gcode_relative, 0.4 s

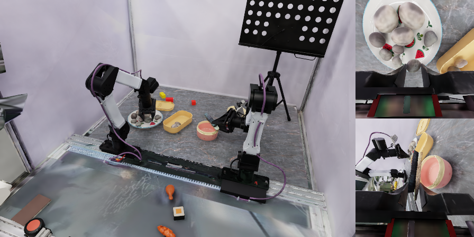R 246 -119 104, 30 94 -18, 33 -28 -90, 32. L 242 257 55, 38 11 -92, 33 -94 2, 42. Camera -778 -256 817, 79 26 -56, 32 -95 0

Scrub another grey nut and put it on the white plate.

T1 G91 G1 X0.0 Y0.0 Z0.0 A0.0 B0.0 C0.0 S0.0
T2 G91 G1 X-0.5 Y0.4 Z-1.3 A0.1 B0.1 C0.4 S0.0
